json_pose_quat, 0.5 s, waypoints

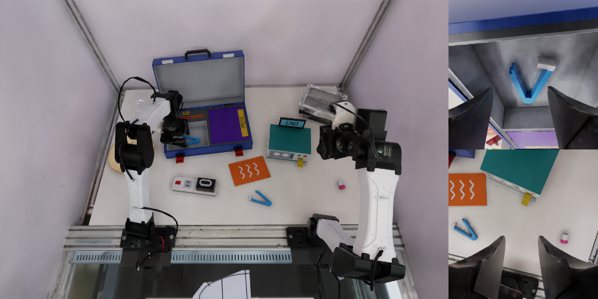R 219 -304 284, 68 18 -71, 25 -97 0, 37. L 403 195 48, -4 1 -100, 100 -2 -4, 64. Camera -179 -3 962, 50 3 -86, 0 -100 -3
{"right": {"position": [0.219, -0.304, 0.284], "rotation": [0.050, -0.918, -0.118, -0.374], "gripper": 0.037}, "left": {"position": [0.403, 0.195, 0.048], "rotation": [0.018, -0.713, -0.700, 0.013], "gripper": 0.064}}

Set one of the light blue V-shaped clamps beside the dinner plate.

{"right": {"position": [0.217, -0.303, 0.285], "rotation": [0.048, -0.917, -0.121, -0.378], "gripper": 0.038}, "left": {"position": [0.411, 0.192, 0.031], "rotation": [0.006, -0.714, -0.700, 0.001]}}
